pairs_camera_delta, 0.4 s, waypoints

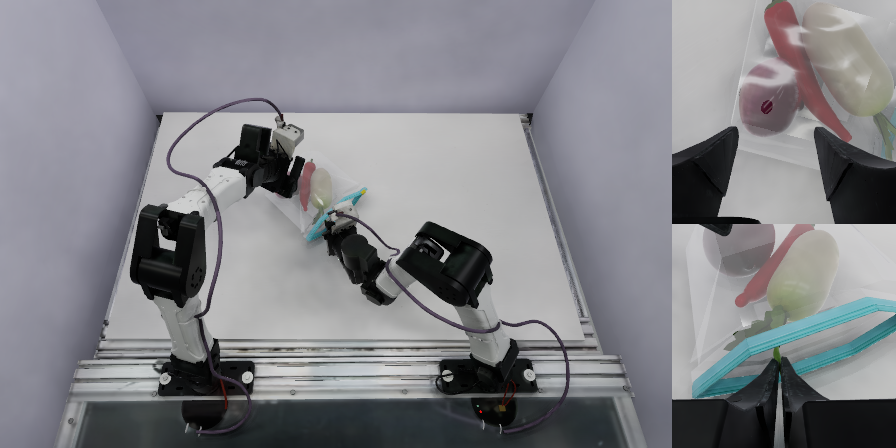R -19 1 1061, -41 -70 58, 91 -37 20, 4. L -132 -110 1060, 35 -16 92, 86 44 -24, 65. Camera 967, 0 -50 -86

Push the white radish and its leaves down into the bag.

R: position x=+0 y=+0 z=+0 rotation rx=+0.0 ry=-0.1 rz=-0.1 grip=-4 | L: position x=+0 y=+11 z=+3 rotation rx=-2.5 ry=-0.2 rz=+1.1 grip=+1
